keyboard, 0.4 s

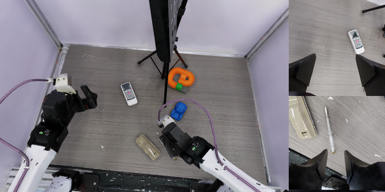R 131 808 105, -19 93 31, 85 -1 53, 37. L -244 675 291, 9 48 87, 97 -26 4, 87. Camera 892, 1 92 40, 100 -1 0

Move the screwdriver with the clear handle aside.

R> a5 f10 s3 k1 q3 l1 x1
